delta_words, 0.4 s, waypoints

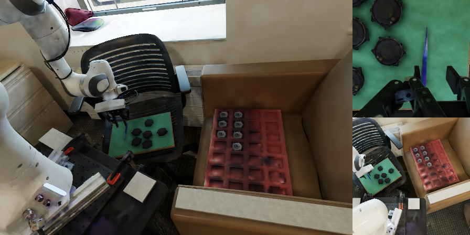R -434 740 731, -3 98 -20, -99 -5 -11, 41. Camera 545, -13 71 70, 98 19 0

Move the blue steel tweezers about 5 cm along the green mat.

R right 3 down 52 away 6 cw 2 tipright 4 close 1
